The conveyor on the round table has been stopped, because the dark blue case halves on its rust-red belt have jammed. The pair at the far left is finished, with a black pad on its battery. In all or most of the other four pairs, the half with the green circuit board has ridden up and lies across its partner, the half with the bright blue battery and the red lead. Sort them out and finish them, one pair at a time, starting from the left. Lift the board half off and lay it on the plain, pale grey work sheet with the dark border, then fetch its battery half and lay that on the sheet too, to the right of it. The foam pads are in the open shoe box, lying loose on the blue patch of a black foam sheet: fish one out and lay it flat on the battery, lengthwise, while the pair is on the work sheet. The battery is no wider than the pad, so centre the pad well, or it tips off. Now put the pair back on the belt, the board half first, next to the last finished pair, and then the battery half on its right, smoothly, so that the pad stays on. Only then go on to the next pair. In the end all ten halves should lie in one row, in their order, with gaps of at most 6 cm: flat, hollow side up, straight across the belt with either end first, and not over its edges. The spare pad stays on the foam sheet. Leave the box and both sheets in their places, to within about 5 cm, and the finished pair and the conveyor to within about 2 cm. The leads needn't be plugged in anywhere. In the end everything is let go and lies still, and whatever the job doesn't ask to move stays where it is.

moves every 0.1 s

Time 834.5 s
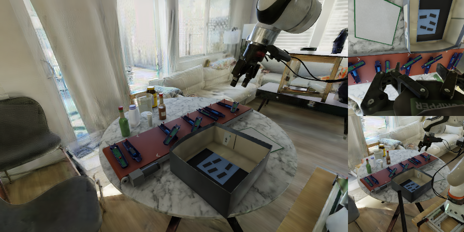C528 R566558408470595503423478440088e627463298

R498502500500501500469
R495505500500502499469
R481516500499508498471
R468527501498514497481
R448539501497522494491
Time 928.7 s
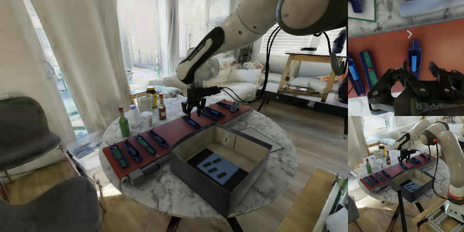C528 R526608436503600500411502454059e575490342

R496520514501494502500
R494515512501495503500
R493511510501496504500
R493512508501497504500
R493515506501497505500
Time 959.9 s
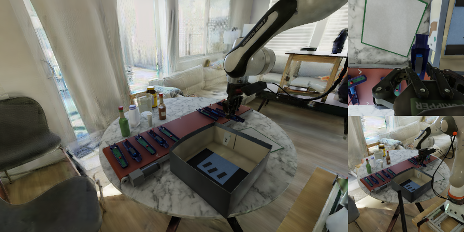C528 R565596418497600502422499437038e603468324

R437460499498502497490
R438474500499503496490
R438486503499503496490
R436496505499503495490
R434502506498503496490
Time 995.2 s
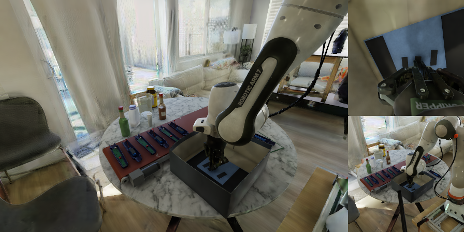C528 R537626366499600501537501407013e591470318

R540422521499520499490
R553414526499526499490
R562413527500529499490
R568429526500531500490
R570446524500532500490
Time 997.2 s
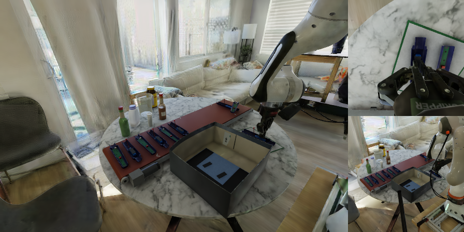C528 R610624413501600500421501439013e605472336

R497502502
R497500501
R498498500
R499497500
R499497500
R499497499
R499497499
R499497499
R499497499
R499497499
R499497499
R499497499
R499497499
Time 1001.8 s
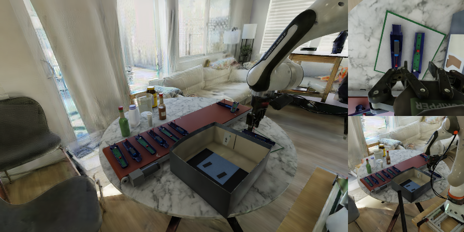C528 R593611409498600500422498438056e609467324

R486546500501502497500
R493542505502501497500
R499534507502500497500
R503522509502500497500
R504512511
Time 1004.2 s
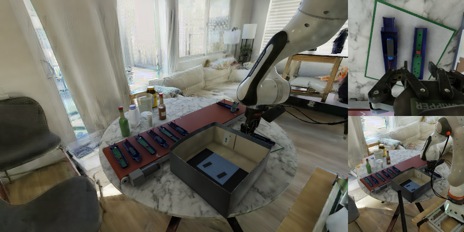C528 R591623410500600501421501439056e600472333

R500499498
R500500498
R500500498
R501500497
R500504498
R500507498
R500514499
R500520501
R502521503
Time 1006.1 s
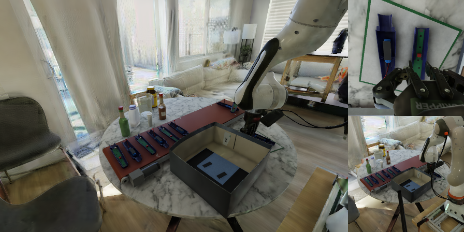C528 R590629410500600501421500438035e598474336

R499493500500500500465
R494475502500500500465
R488457503
R474437506
R461422505
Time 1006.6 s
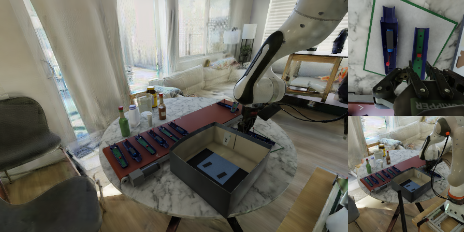C528 R586620414500600502422502437035e599472333

R449416507
R444416507498503500490
R444432509498503499490
R445447511498503497490
R446469513498503496490
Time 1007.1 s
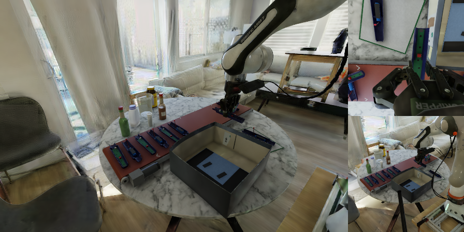C528 R562594420496600502422498437035e603468324

R446485515498503495490
R445497518498503495490
R443503520498503495490
R441503521498504496490
R439502522498504496490
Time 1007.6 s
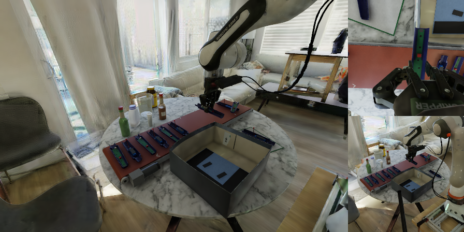C528 R540592426498600502423500436035e592474330

R440503522498504497490
R440505522498504497490
R448519520498504497490
R456532518498504497490
R471544513498504496490
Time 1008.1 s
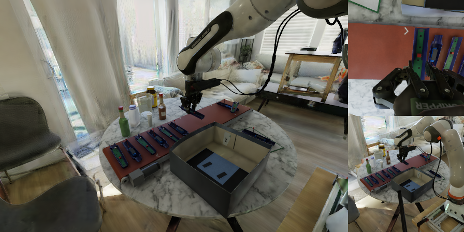C528 R521597433497600502423499437035e580484338

R483549509498503496490
R492542507499503497490
R496532506500503498490
R497517505501503499490
R498505504501503500490
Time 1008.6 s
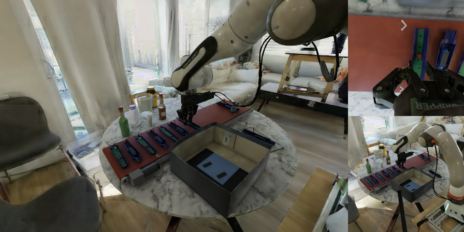C528 R517615434500600500422500437035e572494344

R498501503501503500490
R498502503501503500490
R499503502
R499505502
R499503502
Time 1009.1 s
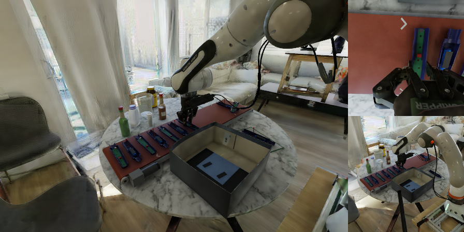C528 R517618435500600500422500437035e571496345

R499502502
R499499502
R499497502
R499497501
R499497501
R499497501
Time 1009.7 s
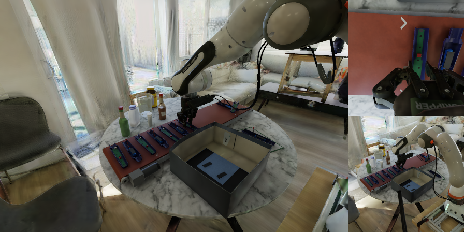C528 R516619435500600500422500438035e571496345

R499497501
R500497500
hold
hold
hold
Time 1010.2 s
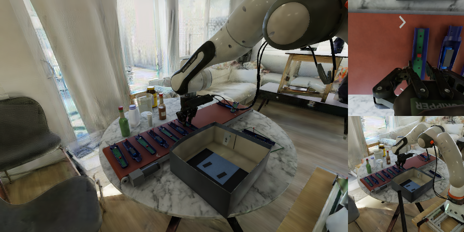C528 R516618435500600501421500439035e571496345

hold
hold
hold
hold
hold
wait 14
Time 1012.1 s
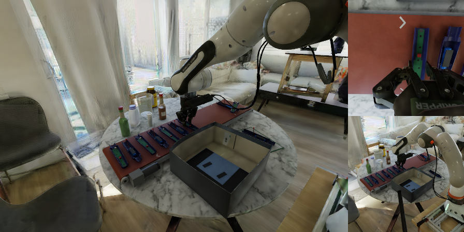C528 R516618435500600501421501439035e571496345

hold
R501502500
R501503500
R501503500500500500517
R500503501500500500517
R500499501500500500517
R500494501500500500510
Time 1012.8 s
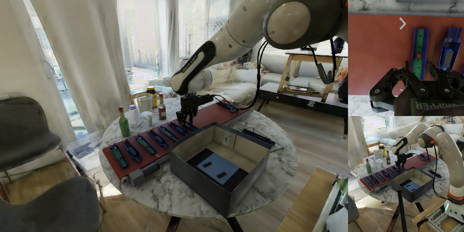C528 R516618435501600500421501439051e572495344

R508476499
R516460498
R536444493
R553434487
R571443480
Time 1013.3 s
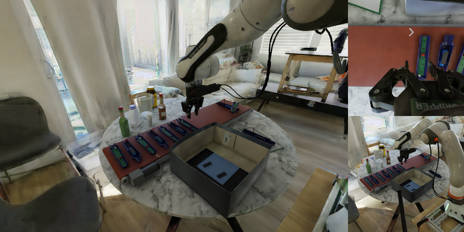C528 R526602435502600501420502440052e579487340

R581455475
R586476471499498502507
R586491471499497502507
R585506473500497503506
R583515477502497503500
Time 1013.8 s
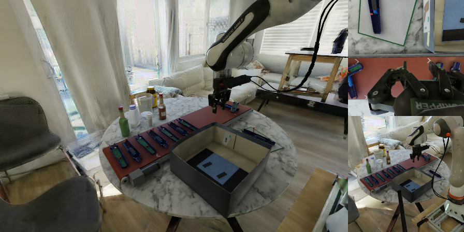C528 R559595426503600498419501442059e596472330

R582524479503497503500
R581529481503496503500
R580532483503496503500
R581532485504497502500
R576532488504497502500
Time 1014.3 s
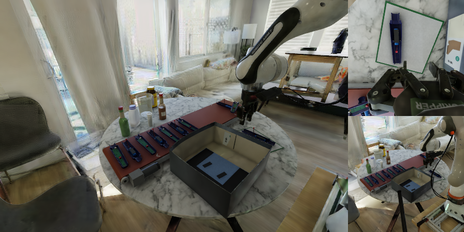C528 R591607416502600497419500442059e606469328

R571531490504497502500
R554531495504497503500
R539531501504498503500
R522529507504498502500
R512529512504498501500
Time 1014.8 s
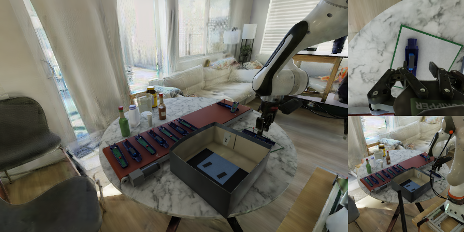C528 R608618410500600497419498441059e608469330

R504523515504498500500
R502517516504499500500
R503511517504499500500
R504506517504499500500
R504503518504499501500
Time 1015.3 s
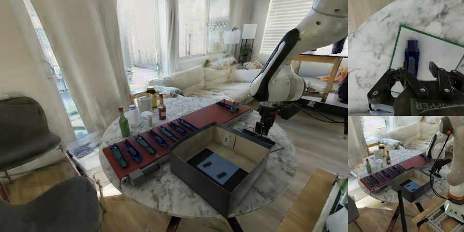C528 R608623409501600497419499441059e606471334

R504502518504499501500
R504502518504499501500
R503502518504499501500
R503502515503499500500
R502503511
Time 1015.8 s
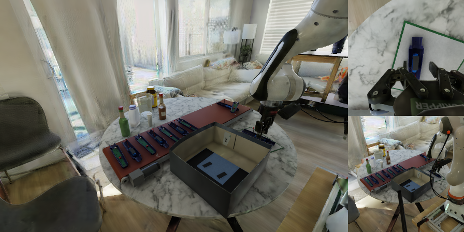C528 R609623413500600500420500440059e606472335

R501503506
R500502503
hold
hold
R500498499
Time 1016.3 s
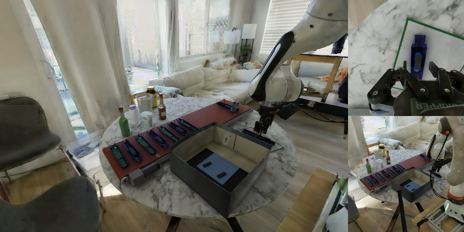C528 R609624414501600500420501440059e605473336

R500498499
R500498499
R500498499
R500498499
R500498499
R500498499
R500498499
R500498498
R500498498
R500498498
R500499498
R500500498
R500500497
R501500497
R500504498
R500507499
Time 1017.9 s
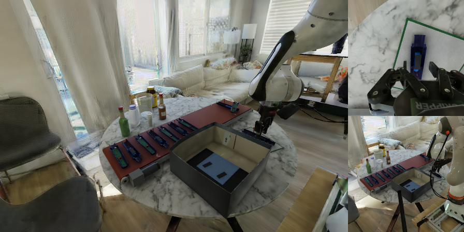C528 R609623414500600500420500440059e605473336

R499514500
R498521502
R498521503501499500500
R499521504
R500516505
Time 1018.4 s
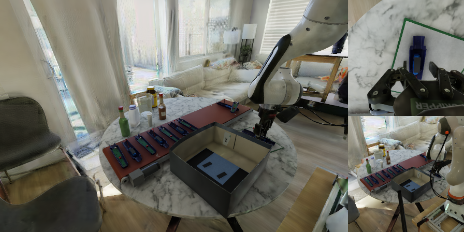C528 R609627413499600500420499440059e604474338

R500512505
R499509506
R499507506
R499507506500499499460
R499507506500499499460
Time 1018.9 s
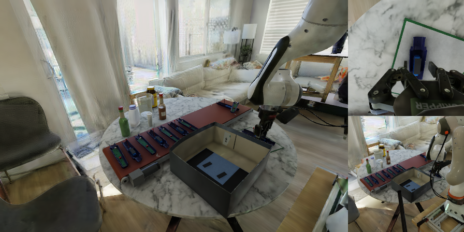C528 R609628413500600500420500440051e604474339

R499506506500499499460
R499505506500499499460
R498500505500499500462
R497498504500500500462
R489486506500500500463
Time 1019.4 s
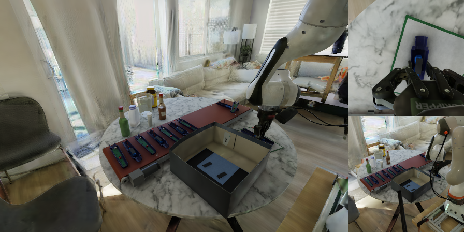C528 R609628414500600501421500439037e603475339

R481474508
R464460512
R451449513
R439442515
R434440517
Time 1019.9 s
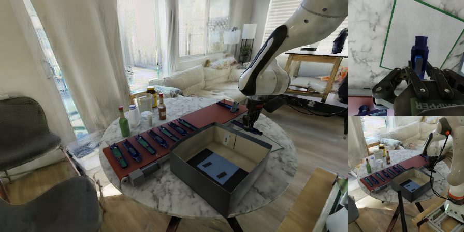C528 R592616422498600502422500438037e602472334

R433441518498502498490
R435443519498502497490
R436448520498503497490
R436452521497503497490
R436465523497503496490
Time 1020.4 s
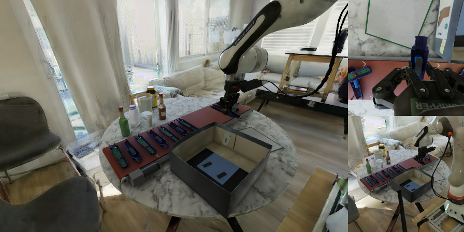C528 R564596430496600502422498437037e598472331

R436478525498503495490
R436494527498503494490
R436506527498503494490
R443520525498503495490
R449530523498503496490
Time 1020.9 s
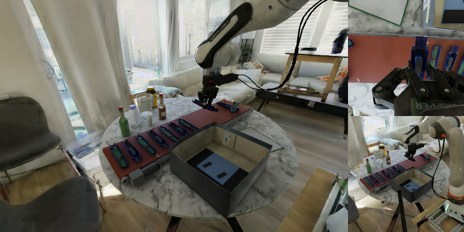C528 R540594438497600502423499437037e588479337

R463539518498503496490
R475543514498504496490
R486541509498504496490
R492537508499504497490
R496528507500503498490
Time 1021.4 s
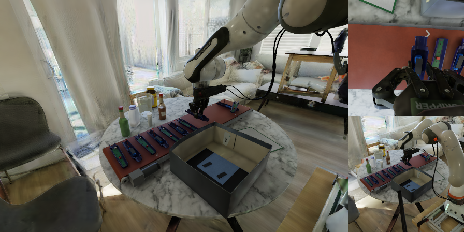C528 R532610441500600500422500437037e579490345

R497521506500503499490
R498512505500503499490
R498505504
R498504503
R497506503
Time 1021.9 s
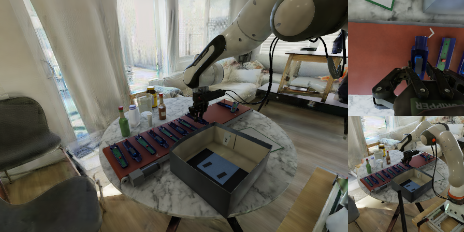C528 R532615442500600500422500437037e577493347

R498508502
R498509502
R498508503
R498506503
R498503503
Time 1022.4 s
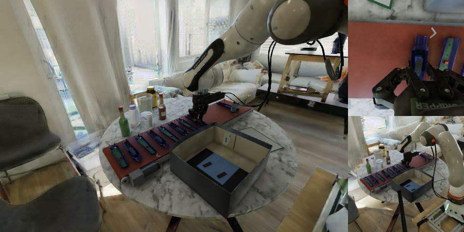C528 R532618442500600500422500438037e576494348

R498500503
R498499502
R498498502
R499499501
hold
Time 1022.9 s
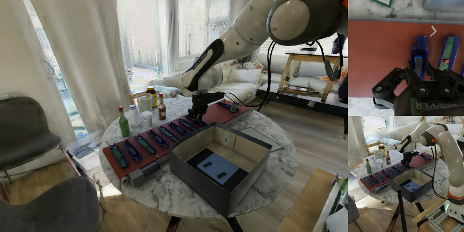C528 R532618443500600500421500438037e576495348

hold
hold
hold
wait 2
R501500500
R501501500
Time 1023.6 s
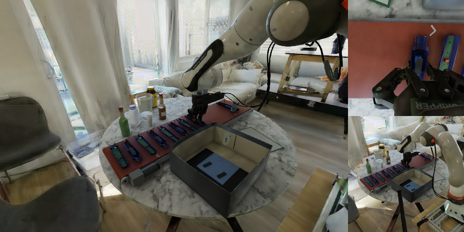C528 R532618443500600500421500439037e576495348

R501501500500500499522
R501502499500500499522
R501499499500500500522
R501496500500499500515
R503485501500501500506
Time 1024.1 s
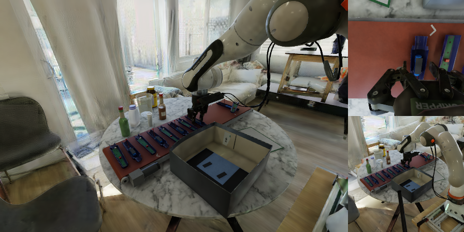C528 R531618443500600500420500440059e576495348

R506475502
R519466508500507499500
R532459513499513499500
R550465522499521499500
R562474528499527499500
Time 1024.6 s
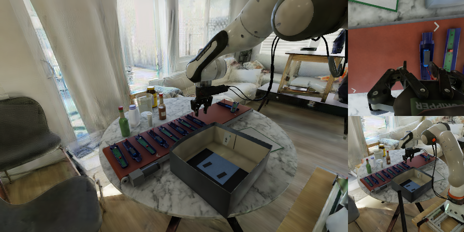C528 R539608450500600502412501452059e579492348

R570485533499531500500
R571493534498533500500
R568497535498534501500
R565499537498534502500
R563501540499534502500
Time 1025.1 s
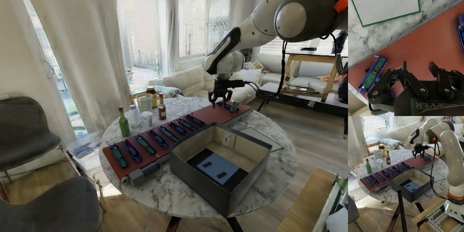C528 R568605463501600501400501493059e586493354

R563502541499534501500
R562502542499534501500
R560502542499534501500
R551507538499529501500
R542511534499525501500
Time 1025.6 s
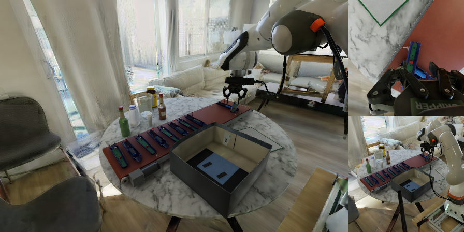C528 R593606477501600500406501535059e592501363

R526512524499517501500
R513512517499511501500
R502507509500505501500
R497503505
R496499503
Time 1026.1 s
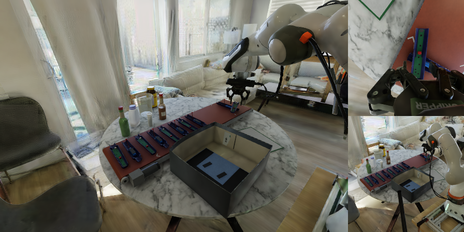C528 R599610482501600500411501545059e595507367

R497498502
R498498501
R498498500
hold
hold
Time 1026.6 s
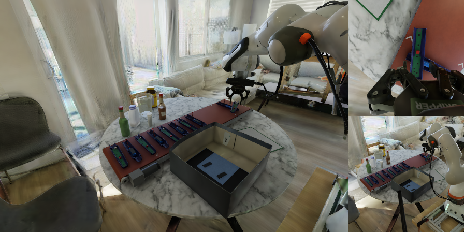C528 R598609483500600500411500546059e595507368

hold
hold
hold
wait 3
R501503500
R500507500
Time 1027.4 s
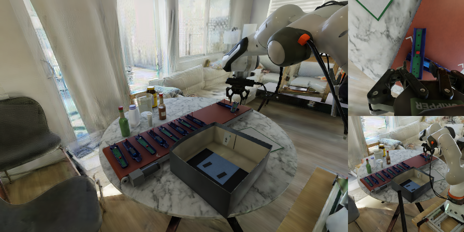C528 R598609483500600500411500546059e594507368

R500513500
R500518500
R500516501
R499512503
R499507505
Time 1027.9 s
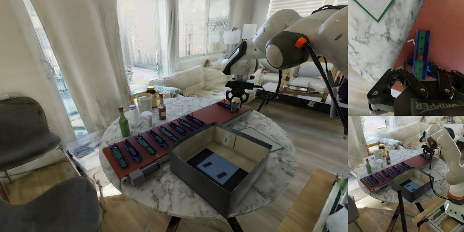C528 R598614481501600498411502546059e594509368

R499503506
R499501506
R499501506
R499500506502500500460
R499500505502500500460
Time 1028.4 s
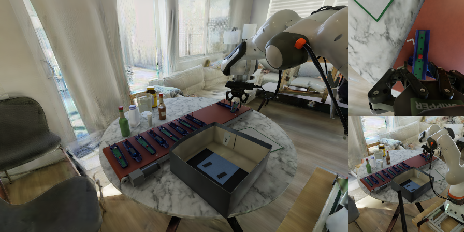C528 R598614482501600498411501546051e594510369

R499500505502500500460
R500501503501500500460
R499496499501499501463
R499490495501498501465
R497482481500492501465
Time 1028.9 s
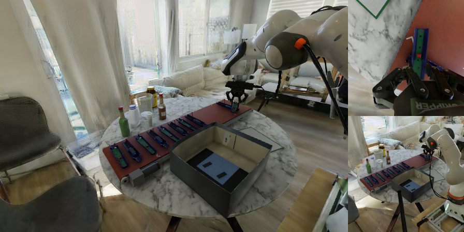C528 R598613483501600500410501545035e593508368

R496474465500486501465
R494476440499477500490
R493480419499471500490
R493487402499466499490
R493491391498463500490
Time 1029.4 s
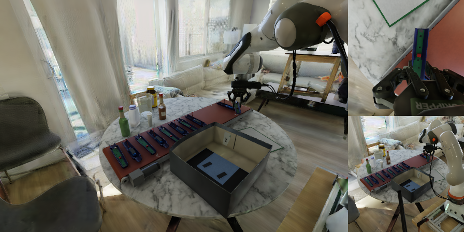C528 R596609468501600501401501515035e592495358

R492493386498461500490
R492494385498461501490
R491504386499460502490
R490514387499460502490
R491527394500462502490
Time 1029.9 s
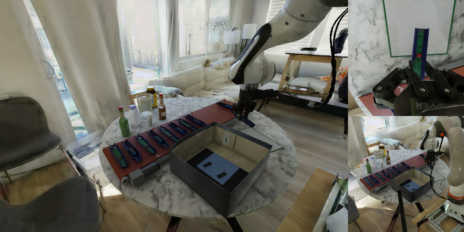C528 R593613434502600500405501468035e597477341

R492535401500464501490
R494533421500471501490
R496528440501478501490
R497516463501486501490
R497506478501492502490
